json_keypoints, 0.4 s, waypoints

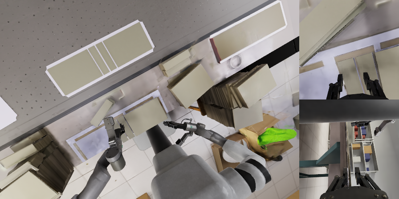R 139 -86 5, 64 77 1, -1 0 100, 16. L 286 181 33, 18 -7 -98, -19 -98 4, 45. Camera 522 8 810, -23 -9 -97, -44 -88 19
{"right": {"points": [62.1, -177.9, 4.7, 139.3, -85.9, -12.5, 138.9, -85.8, 23.2]}, "left": {"points": [264.1, 190.4, 150.9, 279.9, 149.5, 34.6, 292.5, 213.3, 32.1]}}

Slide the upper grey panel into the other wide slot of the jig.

{"right": {"points": [61.2, -177.8, 4.0, 138.5, -86.0, -14.3, 138.2, -85.8, 22.6]}, "left": {"points": [281.7, 162.5, 166.0, 277.8, 115.2, 51.2, 308.8, 171.6, 45.1]}}
